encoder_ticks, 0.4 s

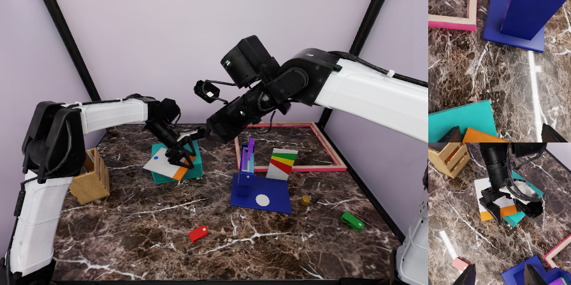R joints 59 107 115 -55 0 0, 288 3 299, 39 55 -74, 81 -58 -1, 45. L joints -28 130 110 -60 39 55, 377 86 104, -17 -63 -76, -98 1 22, 75. Camera -89 1 581, 76 1 -65, 0 -100 -1
2718,3264,3351,1418,2051,2047,45,1735,3527,3305,1368,2493,2675,75

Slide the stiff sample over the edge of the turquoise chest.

2718,3264,3351,1418,2051,2047,46,1730,3510,3285,1334,2491,2671,75
